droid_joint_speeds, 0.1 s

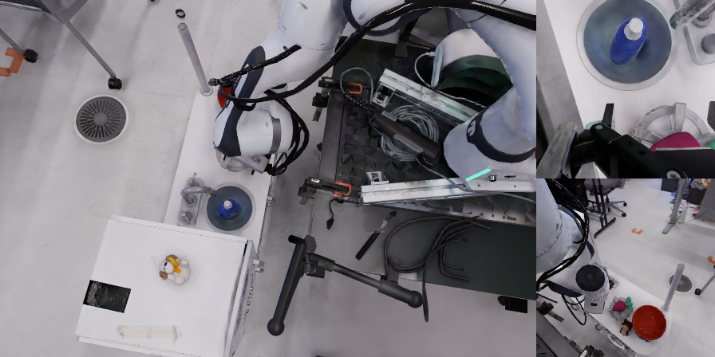R joints -19 68 27 -108 56 185 36, 548 76 133, 20 33 -92, 96 -24 12, 85. Camera 396 396 1221, 6 -26 -96, -98 -21 0

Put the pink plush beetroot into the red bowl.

[0.37, -0.29, -0.49, -0.01, -0.14, -0.43, -0.27, 0.04]
